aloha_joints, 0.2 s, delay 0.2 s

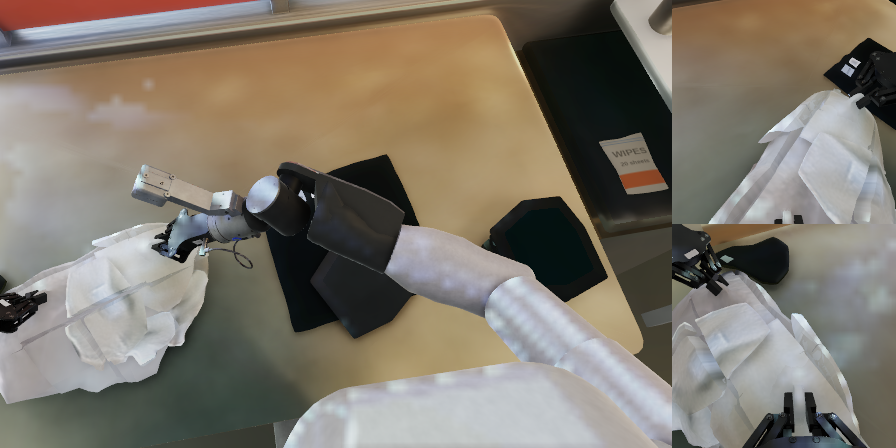R joints 50 -5 -63 -66 38 39 20, 425 305 159, 13 83 -55, 96 -25 -15, 10. L joints -29 100 61 -78 -72 5 -58, 362 501 165, 47 -51 -72, -59 -79 18, 10. Camera 116 58 840, 39 -7 -92, -17 -98 0
[-0.505, 1.746, 1.064, -1.367, -1.252, 0.083, -1.010, 0.14, 0.872, -0.089, -1.105, -1.149, 0.671, 0.685, 0.342, 0.14]

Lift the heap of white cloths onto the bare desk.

[-0.487, 1.660, 1.049, -1.331, -1.168, 0.143, -0.973, 0.00, 0.838, -0.101, -1.145, -1.050, 0.640, 0.573, 0.364, 0.00]
